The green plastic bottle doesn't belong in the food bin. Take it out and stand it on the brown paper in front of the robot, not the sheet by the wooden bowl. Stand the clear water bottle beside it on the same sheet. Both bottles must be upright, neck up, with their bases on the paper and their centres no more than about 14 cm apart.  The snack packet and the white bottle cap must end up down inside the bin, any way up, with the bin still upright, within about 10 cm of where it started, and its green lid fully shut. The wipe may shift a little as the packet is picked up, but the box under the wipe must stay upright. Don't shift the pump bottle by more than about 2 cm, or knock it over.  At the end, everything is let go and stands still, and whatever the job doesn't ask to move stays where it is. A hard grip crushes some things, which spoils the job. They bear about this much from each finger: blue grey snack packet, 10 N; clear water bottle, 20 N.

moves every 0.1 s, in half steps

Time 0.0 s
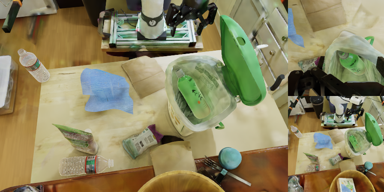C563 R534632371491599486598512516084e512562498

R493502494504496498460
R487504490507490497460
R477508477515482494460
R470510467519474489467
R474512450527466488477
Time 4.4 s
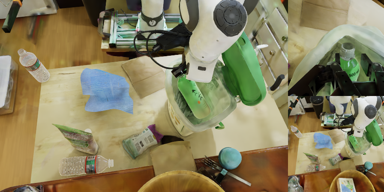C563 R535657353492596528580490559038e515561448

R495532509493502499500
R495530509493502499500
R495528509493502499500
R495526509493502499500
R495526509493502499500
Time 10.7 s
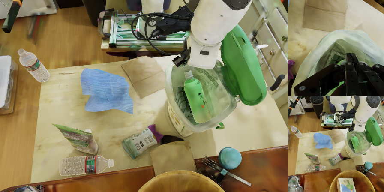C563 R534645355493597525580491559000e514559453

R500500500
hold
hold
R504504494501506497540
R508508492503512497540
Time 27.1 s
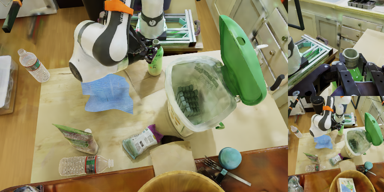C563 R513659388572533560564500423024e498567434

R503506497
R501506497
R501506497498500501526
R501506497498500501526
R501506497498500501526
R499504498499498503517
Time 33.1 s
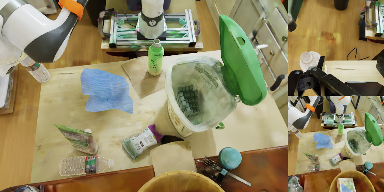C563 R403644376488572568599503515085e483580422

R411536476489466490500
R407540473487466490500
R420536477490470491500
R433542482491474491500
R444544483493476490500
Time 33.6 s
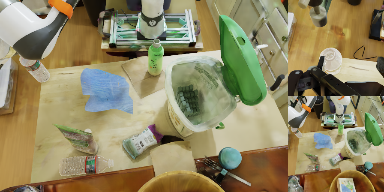C563 R390646375481576562596502527085e479581423

R452548482494478492500
R460546483494480492500
R465544485495482493500
R472540486495484493500
R480542489497486493500
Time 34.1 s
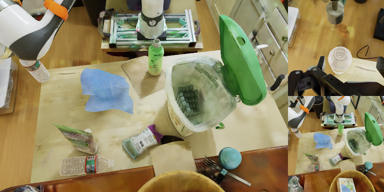C563 R384649375478578559595502532085e478582423

R483544492497486493500
R486546493497486493500
R488548492497486493500
R490542493498488495500
R492536492498488495500
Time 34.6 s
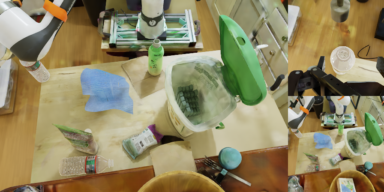C563 R383652375478578559594502533085e477582423

R494532492498490495500
R496530491498490495500
R496528491498490495500
R496528491498490495500
R497526493499492494500
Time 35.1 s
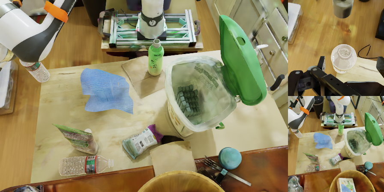C563 R382654374477579558593501535085e477582423

R497518497500494496500
R497508497
hold
hold
hold
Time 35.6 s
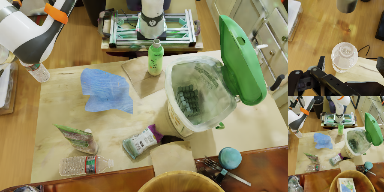C563 R382656374477579557593500538085e476582423

hold
hold
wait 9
R499516507
R497532512
R493552518
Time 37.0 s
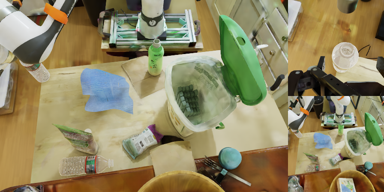C563 R382657374477579557593500538085e476583423

R490568522
R488572523
R491568524
R495550518
R496542515
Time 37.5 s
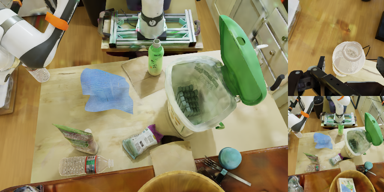C563 R380667377478579558592498538085e474584423

R498534514
R497532512
R498532514
R499528512
R499528512
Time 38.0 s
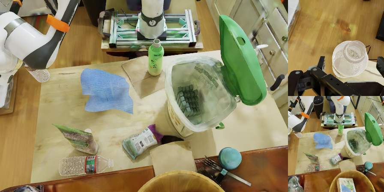C563 R380671378478579558592498539085e474584423

R498528510
R497528512
R496526511
R498522510
R497516508
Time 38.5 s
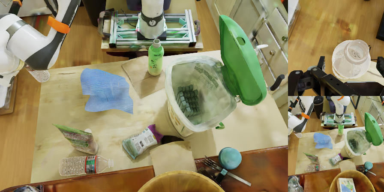C563 R379673379478579558592498539085e474584423

R499514507
R499512507
R499512507
R501510506
R502506505
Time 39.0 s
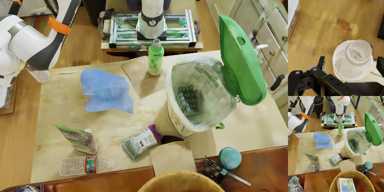C563 R379675380477579557593499538085e474584423

hold
R503496501
R503494501
R503494501
R503494501
R503494501
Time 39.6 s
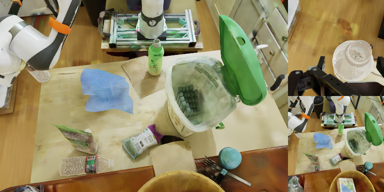C563 R379675380477579557593500537085e474584423

R503496501
hold
hold
hold
hold
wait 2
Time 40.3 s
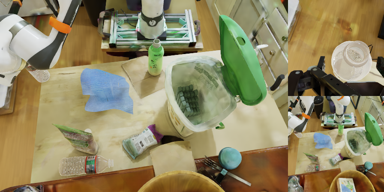C563 R379675380477579557593500537085e474583423

R499500498499500498476
R499500498499500498476
R499500498499500498479
R499500498499500498489
hold
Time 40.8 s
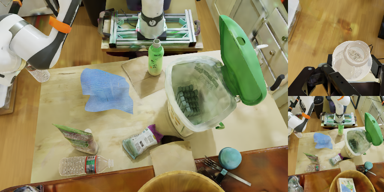C563 R379674380477579557593500537061e474583423

hold
hold
hold
hold
hold
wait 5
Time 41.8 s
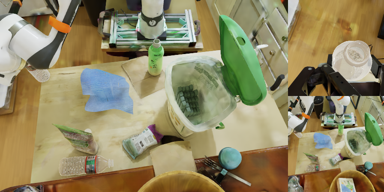C563 R379675380477579557593500538061e474583423

hold
R504484494
R508468492
R524448485
R543432479
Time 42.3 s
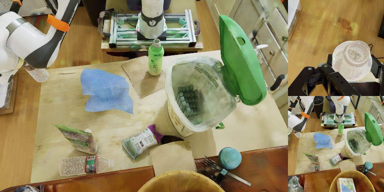C563 R379671379477580556593500537061e475583423

R560426473
R569426469
R562440477
R550456484
R531474495
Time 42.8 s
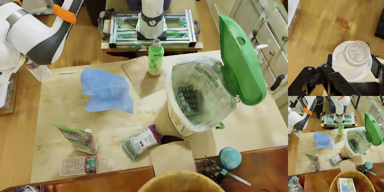C563 R388660373477580556592499539061e479580424

R519486503
R511494506
R510496507
R510496507
R510496507
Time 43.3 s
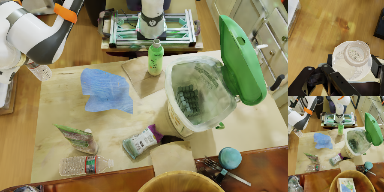C563 R389660373477580556592499539061e479579424

R509496505
R508496503
R507496501
R504496500
hold
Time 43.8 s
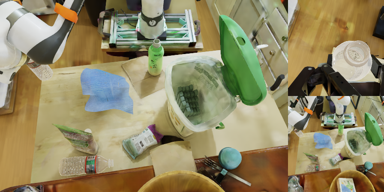C563 R390659373478579557593499537061e480579425

hold
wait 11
R509484505501502502500
R519470509501504502500
R546464519501512502500
R569462528501518502500
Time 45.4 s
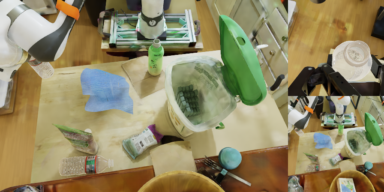C563 R394656375479579558594500534061e481577426

R574470528500518500500
R584478531500520500500
R593486531497522499500
R600492532497526497500
R584496526496522495500
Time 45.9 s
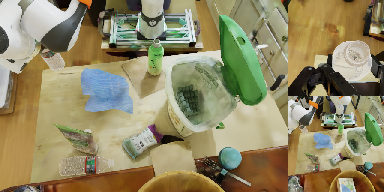C563 R408651380484577562597502522061e487572431

R586494525496522495500
R589494524497524497500
R599494526497526497500
R583496520497522497500
R587496518497522497500
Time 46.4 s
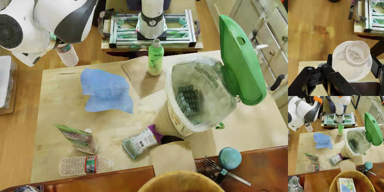C563 R422649385492577563600502510061e491567437

R591496517497524497500
R601498516496526495500
R584498513496522495500
R587498509497522497500
R591498508497526497500
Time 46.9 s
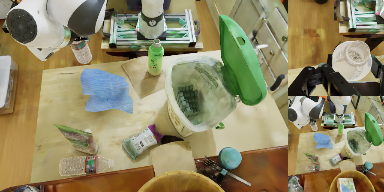C563 R437649388500577563600502497061e495564442

R603498505497528497500
R584498502497524497500
R586498497497524497500
R591500493497526497500
R600500489496528495500
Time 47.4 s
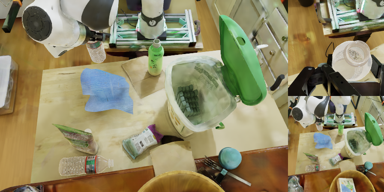C563 R453649389509578563598503482061e499562446

R583500490497524497500
R584502482497524497500
R588504476497526497500
R597506472498528495500
R580504473498524496500
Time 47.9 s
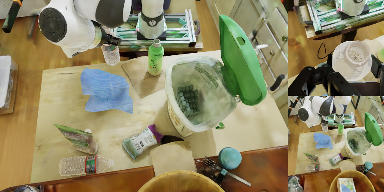C563 R468650386517578560595503469061e501561448

R580506469498524496500
R582510464497526497500
R590514456496528495500
R573512461497522497500
R571518453495522498500
